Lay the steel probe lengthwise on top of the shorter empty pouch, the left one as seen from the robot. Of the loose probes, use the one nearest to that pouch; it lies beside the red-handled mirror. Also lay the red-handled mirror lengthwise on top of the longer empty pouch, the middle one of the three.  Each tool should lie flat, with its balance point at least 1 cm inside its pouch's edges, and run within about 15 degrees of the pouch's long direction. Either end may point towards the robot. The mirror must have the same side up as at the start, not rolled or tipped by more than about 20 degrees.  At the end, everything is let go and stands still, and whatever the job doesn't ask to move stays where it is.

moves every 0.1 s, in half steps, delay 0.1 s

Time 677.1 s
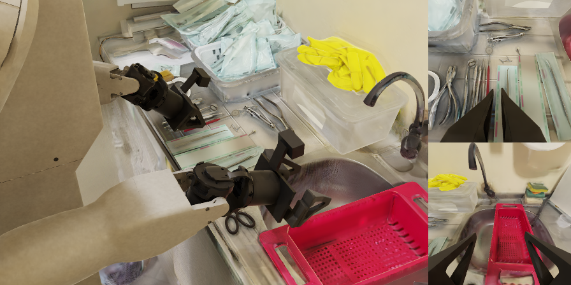C541 R543665415584535541544499410089e397657353 L493695494561573531545500410014e351659476

L512506521500498500500
L508506518
L506504515
L506502510
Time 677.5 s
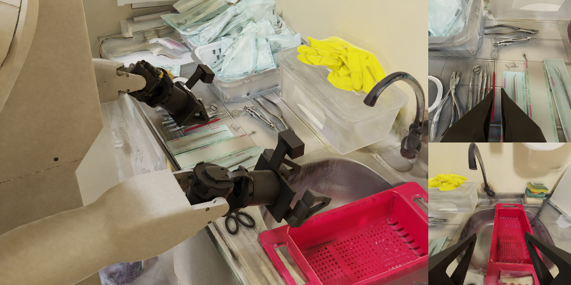C541 R543665415584535541544499410089e397657353 L495696498560573532546500411014e353660477

L508504509500498500500
L507506512e507502519
L506506510e505500520
L505502509
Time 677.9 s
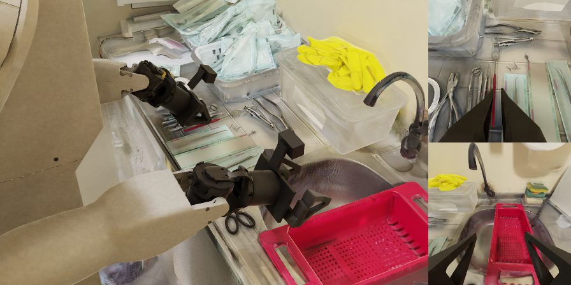C541 R543665415584535541544499410089e397657353 L496697499560574531547499412014e355660478

L501502506
hold
hold
hold
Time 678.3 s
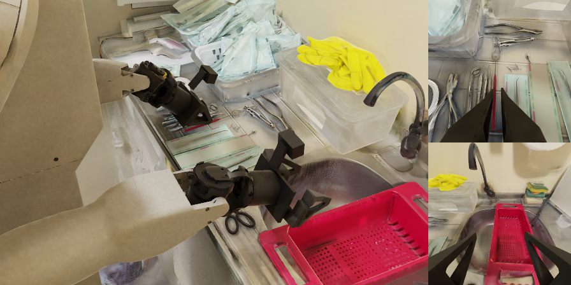C541 R543665415584535541544499410089e397657353 L496698500560574531547499412014e355660479

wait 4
L499506503
L499510503
L499514503
L498512501
L499508498
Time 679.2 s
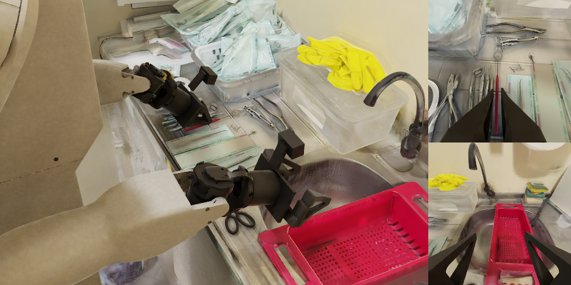C541 R543665415584535541544499410089e397657353 L496700501560573532547500412014e355660480

L501506497
L501504497
hold
hold
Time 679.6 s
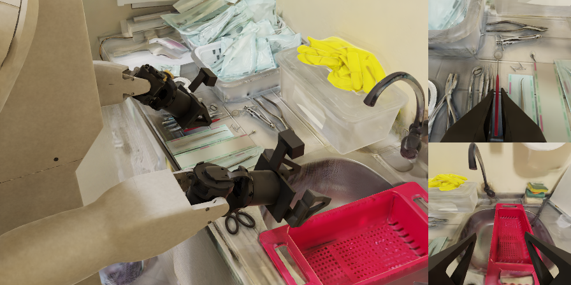C541 R543665415584535541544499410089e397657353 L496700501560573532547500412014e355660480

hold
L499502498500498500495
L499502498500498500495
L501502497500500500493
L499502498500500500494
L499500498500500500495
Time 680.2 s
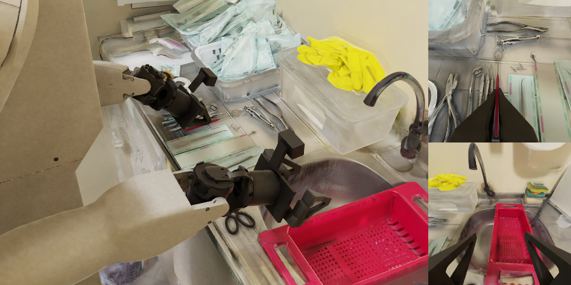C541 R543665415584535541544499410089e397657353 L496700501560573533548500412005e355660480

L499500498500500500495
L499500498500500500495
L501484490500502500504
L503466482
L507462459500504500500
L512464440
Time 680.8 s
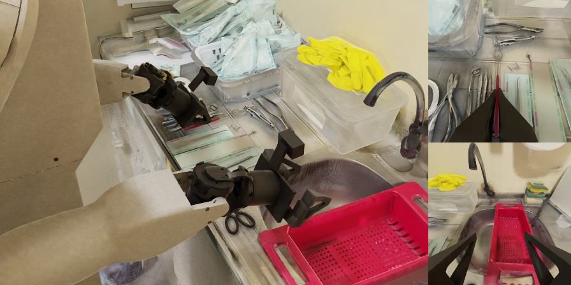C541 R543665415584535541544499410089e397657353 L496696498560573532546501411005e355660478

L509478451497504499500
L509488451
L510494453502502499500
L510496448
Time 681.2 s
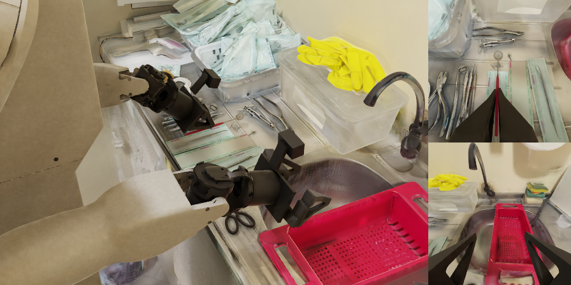C541 R543665415584535541544499410089e397657353 L497693487561573531544502410005e356661473

L510504453497504499500
L509508472
Re500500500 L505506493e504502495
L505504493e504500491
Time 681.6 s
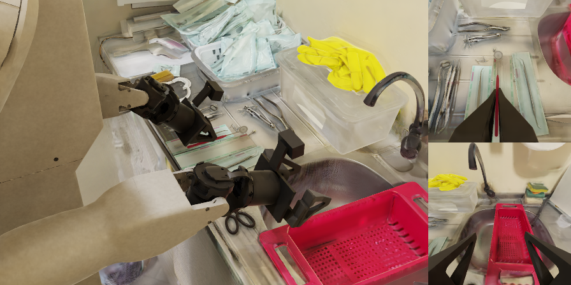C541 R543665415584535541544499410089e397657353 L499695479561574528542499409005e357661470

Re500500500 L504500495e502502508
L503502489
Re500500500 L504500495e503502521
L502502499
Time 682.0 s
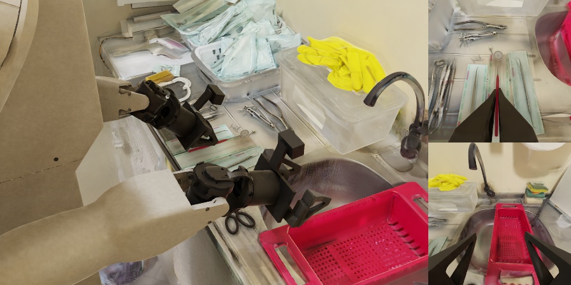C541 R543665415584535541544499410089e397657353 L499695476562574528542499409005e358661471

hold
L501506502502502499500
Re500500500 L502504499e502500511
L501508502e501500502
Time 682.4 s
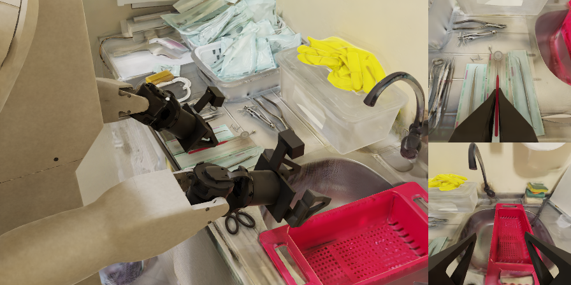C541 R543665415584535541544499410089e397657353 L499696476562574528542499409005e358661472

L504508502
L503512498
L502508499
hold
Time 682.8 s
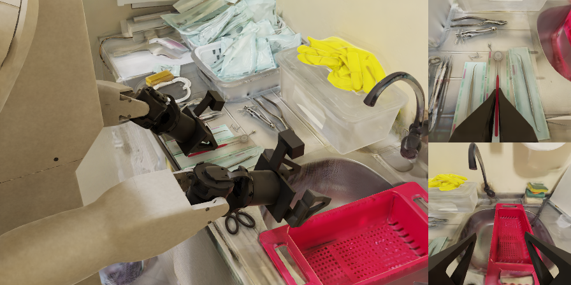C541 R543665415584535541544499410089e397657353 L499699476562573528542500409005e358661473

hold
L501496502
L501498502
hold
L501500502500500500514
L501498502500500500509
